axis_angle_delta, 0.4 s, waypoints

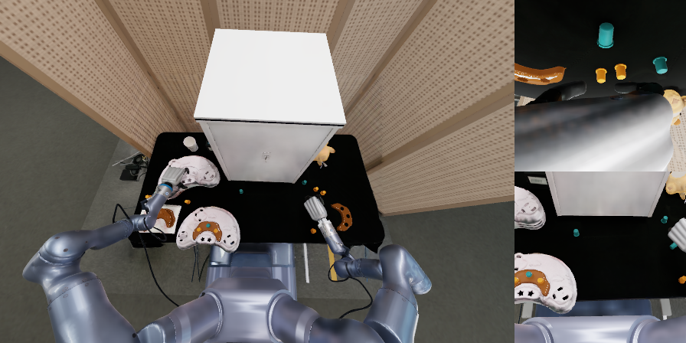R 379 -354 89, 41 -50 -77, 78 63 0, 35, tips 5 99 113, -7 129 139, -14 88 86, -30 82 72, -47 87 67. L 487 351 103, -1 -19 -98, 100 6 -2, 74, tips -14 93 131, -8 152 141, 8 84 88, 24 83 75, 41 91 65. Camera 222 -24 901, 37 -1 -93, 0 -100 2

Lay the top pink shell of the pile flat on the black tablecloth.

right gripper: 3.4; thumb: 0.0 0.0 0.0
left position: 0.0 0.0 0.0; rotation: 0.79 -0.35 0.51 0.1; gripper: 3.7; thumb: 0.0 0.4 -0.4; index: 0.2 -0.7 0.0
